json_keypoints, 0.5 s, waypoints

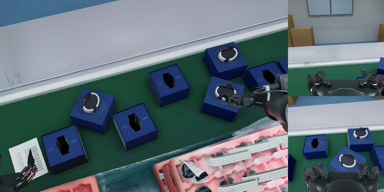R 479 -480 233, 67 3 -74, -2 -100 -5, 89. L 528 214 165, 95 -13 -28, -14 -99 1, 89. Camera 99 -49 1036, 49 -16 -86, -32 -95 0
{"right": {"points": [398.9, -483.4, 321.3, 480.3, -425.1, 235.5, 478.6, -534.4, 229.5]}, "left": {"points": [414.0, 230.2, 199.1, 520.5, 160.0, 165.6, 535.4, 268.4, 164.6]}}

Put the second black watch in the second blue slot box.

{"right": {"points": [461.9, -481.7, 286.6, 536.0, -442.3, 184.8, 504.3, -546.9, 180.0]}}
